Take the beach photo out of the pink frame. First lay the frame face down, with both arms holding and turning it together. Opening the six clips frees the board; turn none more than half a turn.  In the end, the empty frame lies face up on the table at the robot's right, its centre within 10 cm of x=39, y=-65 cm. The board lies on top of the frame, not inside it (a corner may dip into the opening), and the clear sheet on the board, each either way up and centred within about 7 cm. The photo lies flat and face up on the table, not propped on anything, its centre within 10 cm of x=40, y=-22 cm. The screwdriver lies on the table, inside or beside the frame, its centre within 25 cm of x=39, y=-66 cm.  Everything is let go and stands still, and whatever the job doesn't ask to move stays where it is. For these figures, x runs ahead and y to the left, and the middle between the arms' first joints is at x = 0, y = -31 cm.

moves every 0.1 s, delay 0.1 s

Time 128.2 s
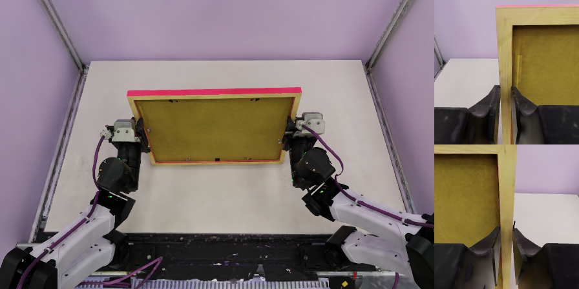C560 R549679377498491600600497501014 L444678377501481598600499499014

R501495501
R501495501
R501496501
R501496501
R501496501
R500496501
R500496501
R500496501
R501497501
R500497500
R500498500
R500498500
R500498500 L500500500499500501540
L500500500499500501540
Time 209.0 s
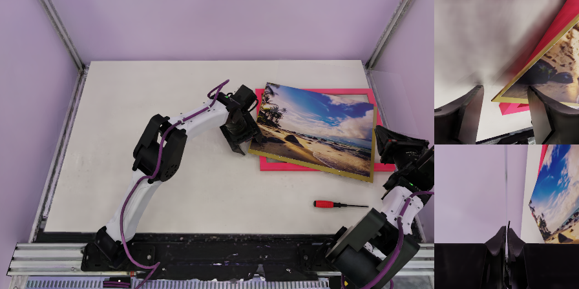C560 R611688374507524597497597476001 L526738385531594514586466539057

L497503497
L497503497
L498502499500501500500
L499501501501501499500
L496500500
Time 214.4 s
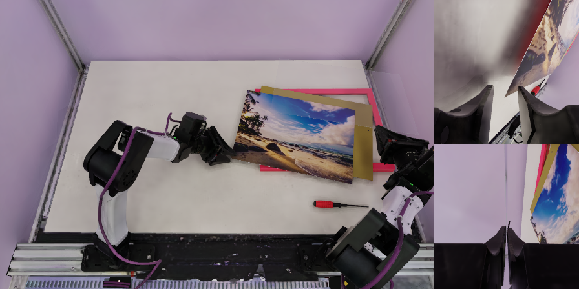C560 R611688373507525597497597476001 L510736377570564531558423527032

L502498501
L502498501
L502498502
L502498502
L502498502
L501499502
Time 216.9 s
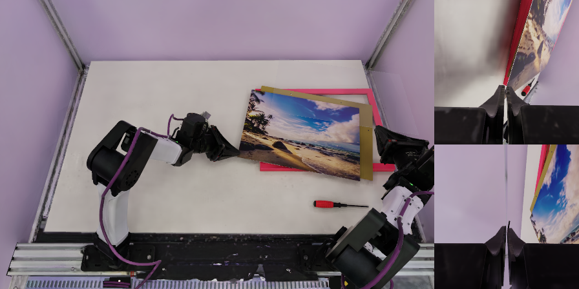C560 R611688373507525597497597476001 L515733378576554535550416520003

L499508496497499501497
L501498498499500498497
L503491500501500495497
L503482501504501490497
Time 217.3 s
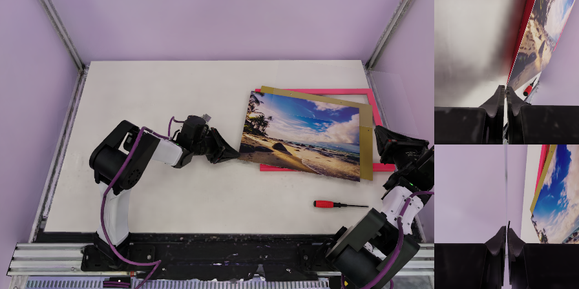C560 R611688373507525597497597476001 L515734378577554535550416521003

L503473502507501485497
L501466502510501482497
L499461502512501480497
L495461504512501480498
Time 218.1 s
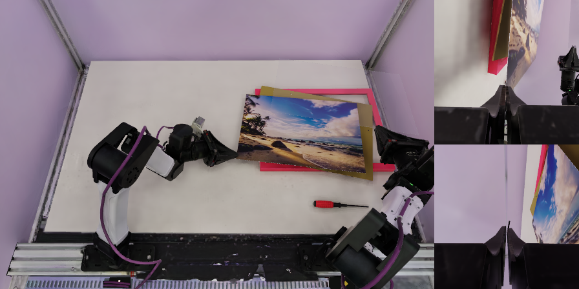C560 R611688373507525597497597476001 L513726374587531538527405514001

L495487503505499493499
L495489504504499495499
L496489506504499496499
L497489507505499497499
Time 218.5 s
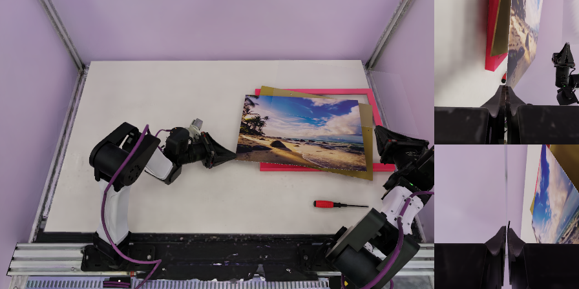C560 R611688373507525597497597476001 L512726373588528538524404515001

L497489507505499497499
L497490507505499498499
L497490507504499498499
L497490507504499498499
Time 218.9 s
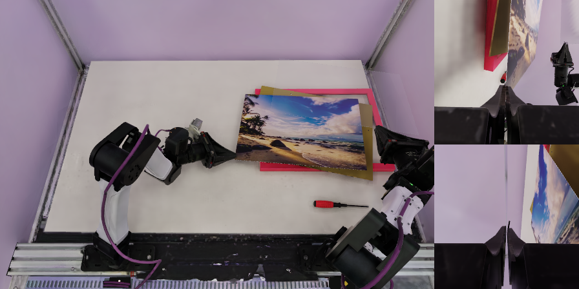C560 R611688373507525597497597476001 L512725373588527538523404514001

L498491506504499498499
L500491504504500498499
L501493502503500499499
L501495501
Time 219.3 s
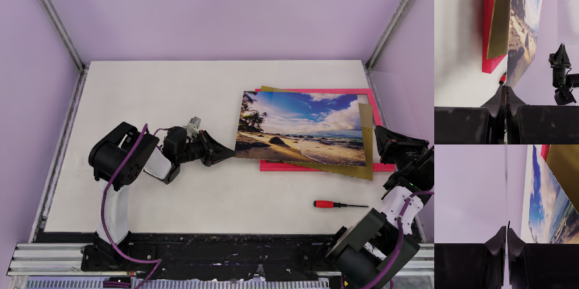C560 R611688373507525597497597476001 L511724375588525540522403512001

L500496501
L500497501
L500497501
L500497501
L500497501
L501497501
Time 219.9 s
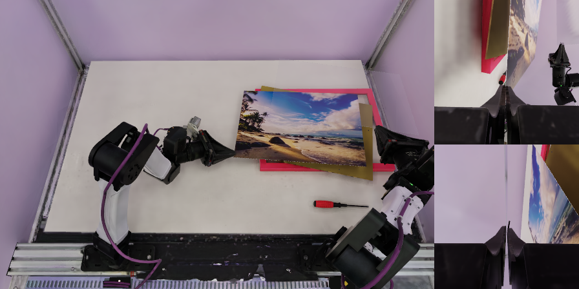C560 R611688373507525597497597476001 L511724375588525540522403512001

L500497501
L500497501
L500497501
hold
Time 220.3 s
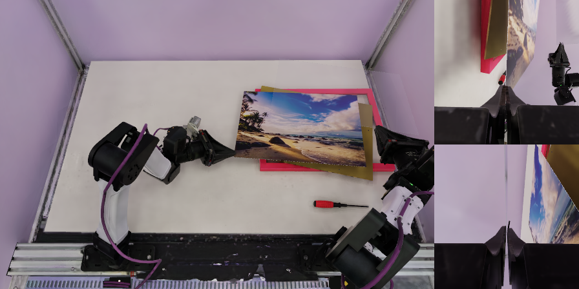C560 R611688373507525597497597476001 L511723375589524540522403511001

hold
hold
hold
hold
hold
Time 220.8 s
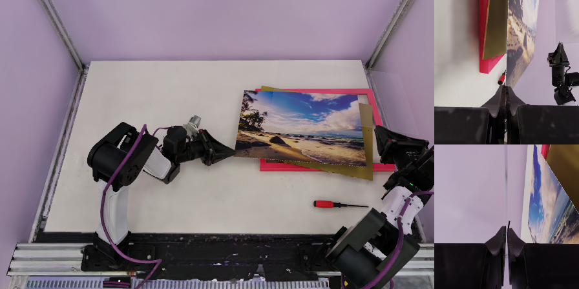C560 R611688373507525597497597476001 L511723375588524540522403511001

hold
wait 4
L499506500499501502499
L498512498498501504499
L494521497495501508499
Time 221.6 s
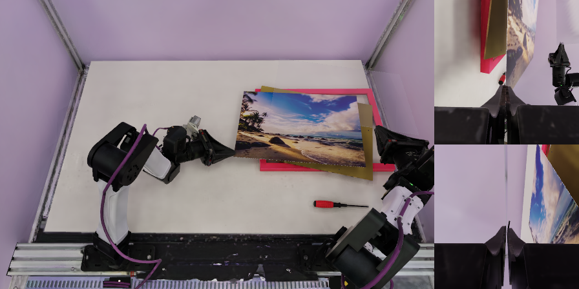C560 R611688373507525597497597476001 L511724375588526540523403511001

L492528496493501510499
L492525496493501509499
L491525496492500510499
L490528494489499511499
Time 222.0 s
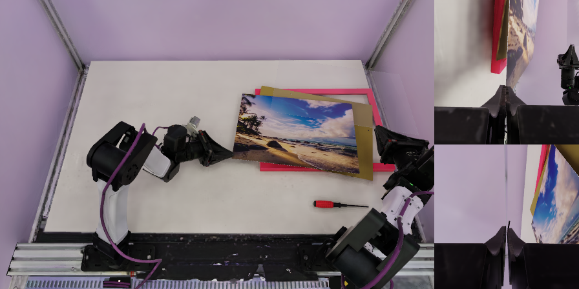C560 R611688373507525597497597476001 L510728375587531539529405511001

L490530493488499512499
L489531492487498512499
L490530493487498513499
L490527495487497515499
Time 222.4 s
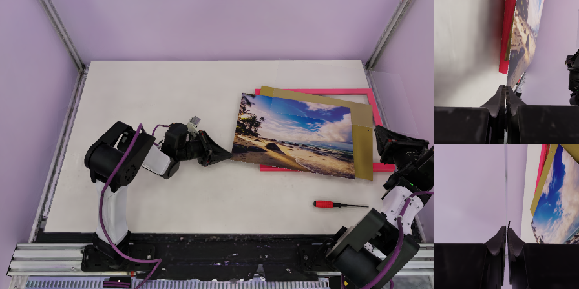C560 R611688373507525597497597476001 L508730375585538537536408514002

L493521498489497513499
L495516499491498511499
L496515498493498509531
L497515497494498508531
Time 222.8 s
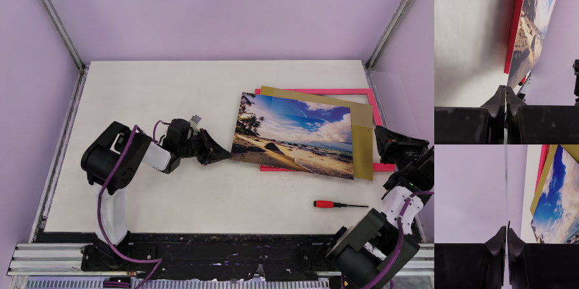C560 R611688373507525597497597476001 L508731376582545536541411517004

L497514496495498506526
L499509497497499504500
L500505498
L501504498
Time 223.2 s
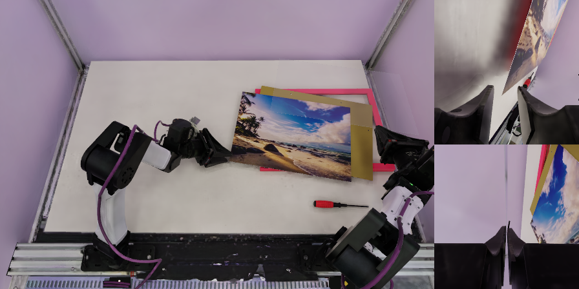C560 R611688373507525597497597476001 L507734376579550535545413521031

L501503498
L501503499
hold
hold
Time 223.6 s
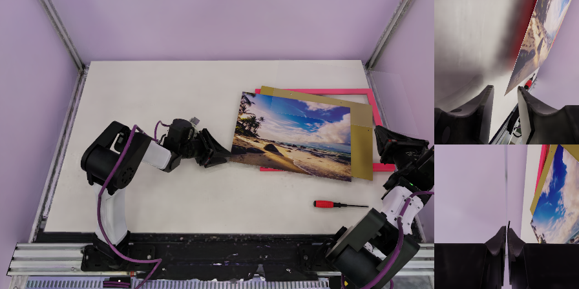C560 R611688373507525597497597476001 L506734376578551535546414522031

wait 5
L501501500500499500500
L502501501499497501500
L504502500499497501500
L506503498498497501500
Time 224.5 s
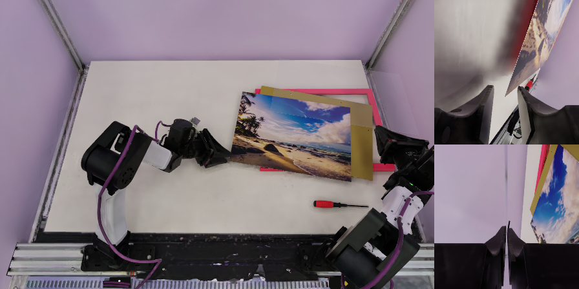C560 R611688373507525597497597476001 L507735376577552536547415522031

L508503498497497501500
L510503497497497501500
L512502500497498501500
L512503502497498501500
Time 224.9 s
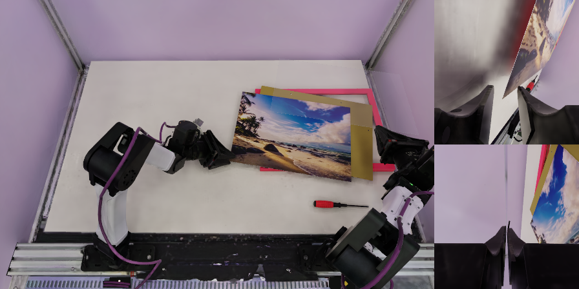C560 R611688373507525597497597476001 L510735375577553536549415522031

L510502504497498500500
L507504503497498500500
L504504502497498499500
L503501502497499497500
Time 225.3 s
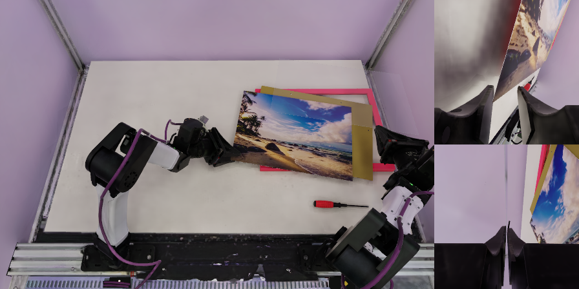C560 R611688373507525597497597476001 L514732376577552537548414520031

L504493504500499494500
L506484505503499490500
L507475506506500485500
L506469504508501482500
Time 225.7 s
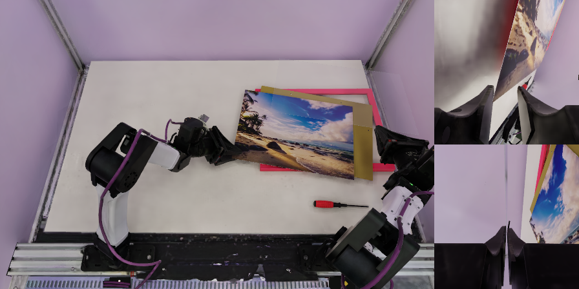C560 R611688373507525597497597476001 L515729378579547539543412517031

L502469500508501480500
L499473495507502479500
L496477494506501480500
L493480495506501480500
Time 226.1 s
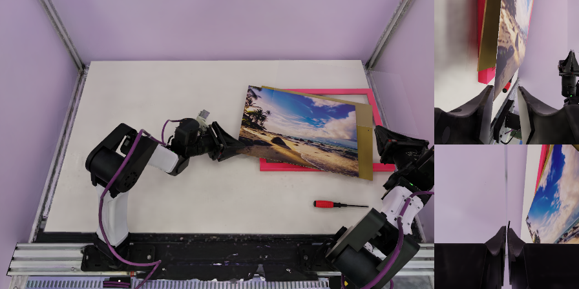C560 R611688373507525597497597476001 L517720377586528542527404508031

L492491495503501484500
L491500494500501487500
L491506494498500491468
L491510494497500494468
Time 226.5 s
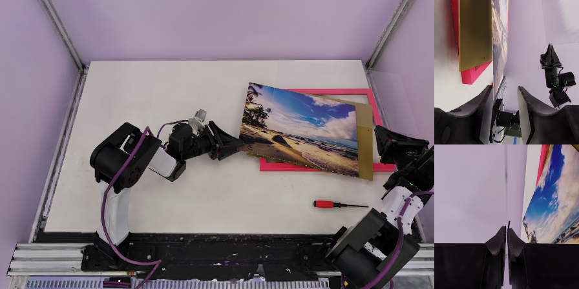C560 R611688373507525597497597476001 L517717377589515543515401504020

L492511495497500496480
L493510496496500497500
L493510497496500498500
L493509497496500499500
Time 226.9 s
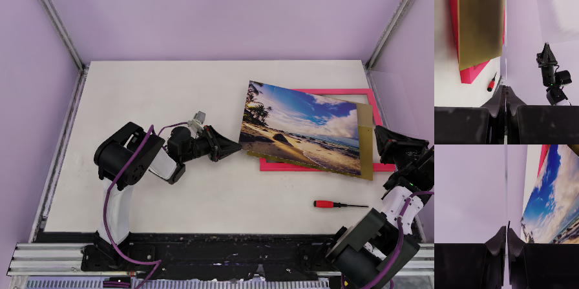C560 R611688373507525597497597476001 L516717376589513543513401504001

L493510497496500499499
L493510497496500499499
L494510497497500500499
L496506498
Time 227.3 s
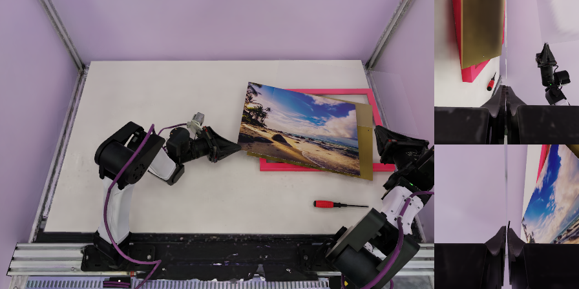C560 R611688373507525597497597476001 L515719376589514543512401507001

L499501498
hold
hold
hold
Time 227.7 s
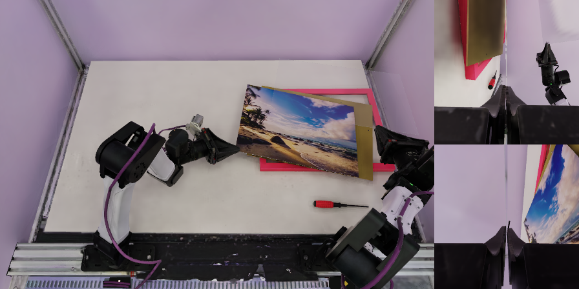C560 R611688373507525597497597476001 L515719376590514542512401507001

hold
L496500496498502501499
L492501492497503502499
L480496488495504503499
L471491484494504504499
L463486482494504504499
L460486482494504505499
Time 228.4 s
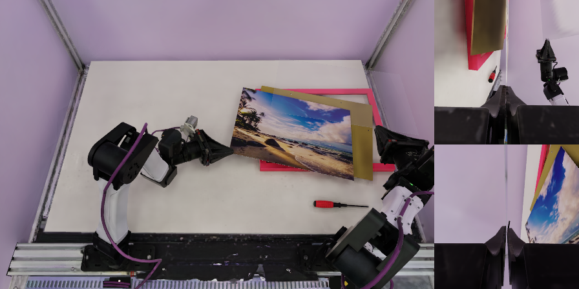C560 R611688373507525597497597476001 L507717373590516540513401511001

L465490483494504505499
L464492482494504505499
L463494481493505505499
L462495480493505505499
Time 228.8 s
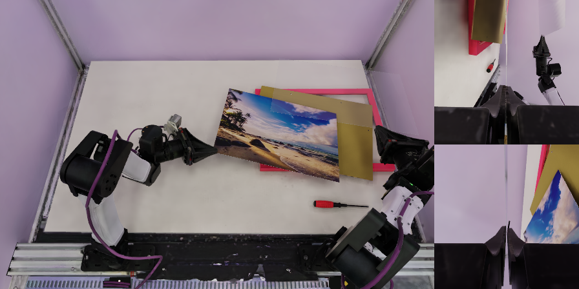C560 R611688373507525597497597476001 L496713371590519539515402514001

L460495479493504505499
L460496477493504505499
L461497475493505505499
L460495477494504504499
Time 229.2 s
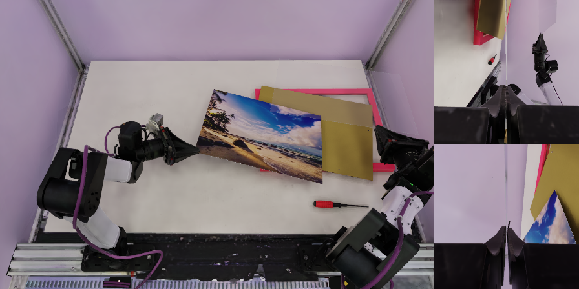C560 R611688373507525597497597476001 L482708368589523540518403516001

L461494477495504503499
L462491480496503503499
L462488483499502502499
L462486484501502502499
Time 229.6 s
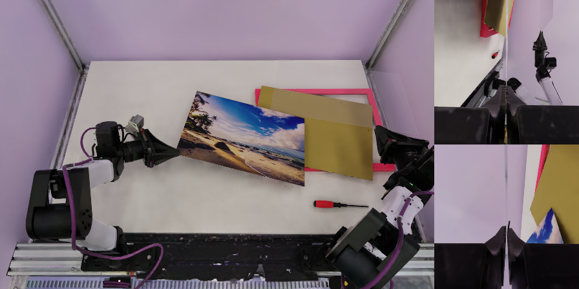C560 R611688373507525597497597476001 L467705365587526541520404518001

L468489484
L468489482501503501499
L467489480501503501499
L476492480
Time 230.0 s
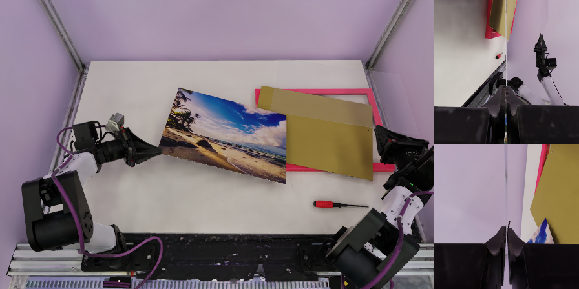C560 R611688373507525597497597476001 L454702365585528545524404514001

L475492481499503499499
R501501500 L474492480498503498499
L480492484498502498499
R500503499499501500500 L475492489499500499499
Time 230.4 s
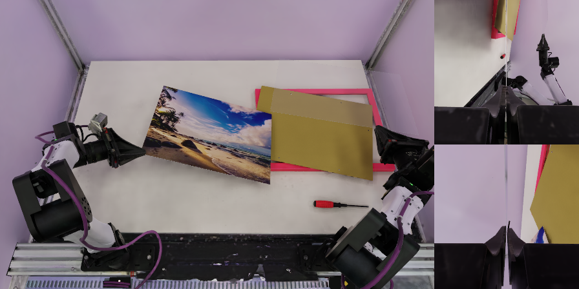C560 R611688373507525597497597476001 L442702364583528548525404513001

R500505498 L476493492500501500499
R500506497498502500500 L472493499500500500499
R497513494497503500500 L467500502501499501499
R493520490495504501500 L470506501501499502499
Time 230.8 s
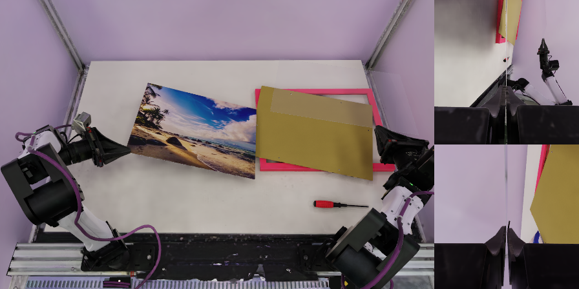C560 R611688373507525597497597476001 L433702366582528550526404511001

R492523489494504501500 L476506500
R487532484492505503500 L481513500500500501499
R482539481491505503500 L484520499499500500499
R484537482491505503500 L491516497
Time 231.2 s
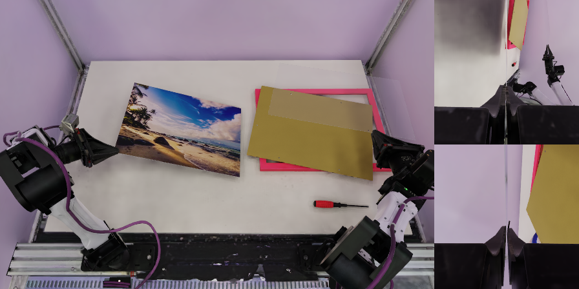C560 R609692371510527596497596473001 L424707368579530553529405509001

R483539481490505503500 L492523497497500500499
R483539481490505503500 L493528497497500502499
R485538482490505503500 L494527497497501502499
R483541481489504502500 L495534495495501503499
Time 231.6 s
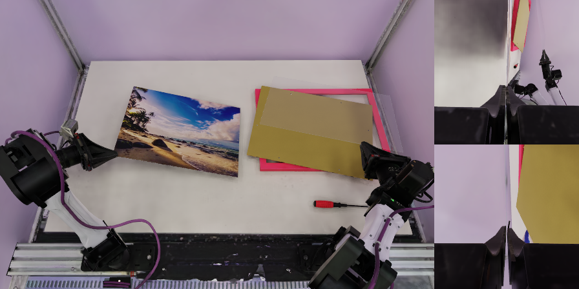C560 R603700366512532594495595468001 L421714368579529554527404511002

R483542481489503501500 L495538494492501503499
R485545481487503500500 L496540493491501506499
R488546482486502500500 L497540492488501507498
R494550484481502502500 L499537491487501509498
